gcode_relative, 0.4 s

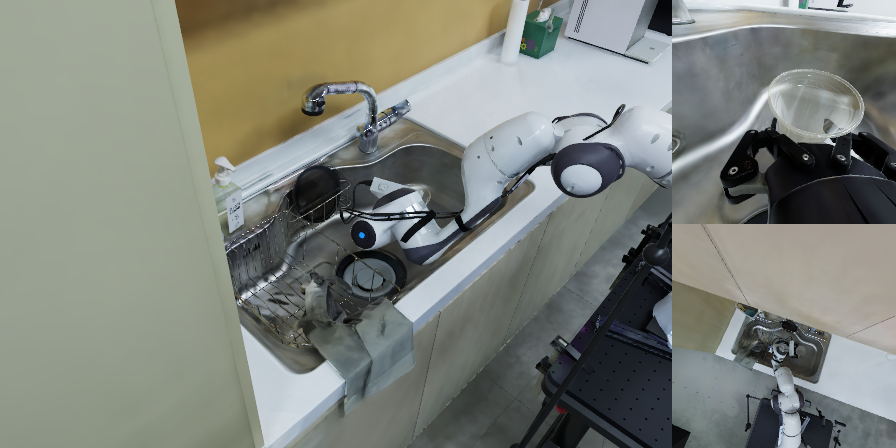R 685 101 163, 22 -85 -48, -96 -27 4, 81. Camera 46 1047 1169, 52 -52 -68, -71 -71 0

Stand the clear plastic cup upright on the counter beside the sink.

G91 G1 X0.1 Y0.1 Z2.5 A0.0 B0.0 C0.0 S80.9
